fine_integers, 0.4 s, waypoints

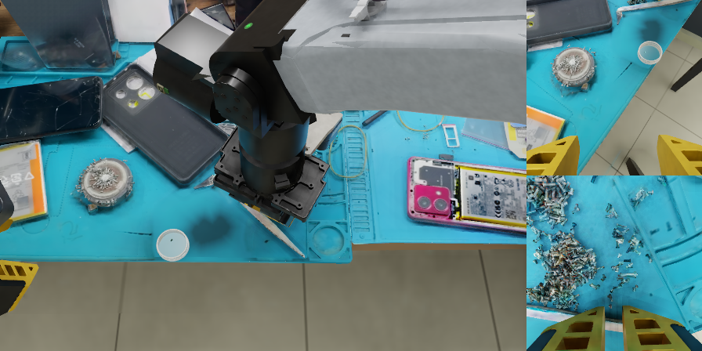R 221 10 20, -1 0 -100, -50 -86 1, 7. L 150 238 94, 41 -58 -71, -82 -58 -1, 47. Camera -9 19 537, 46 0 -89, -1 -100 0
22109,957,2018,30259,-8153,-174,680,14971,23819,9415,23241,-12089,9709,4650

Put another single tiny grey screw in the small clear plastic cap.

22165,967,1418,30244,-8195,-170,600,14974,23819,9420,23241,-12089,9709,4610
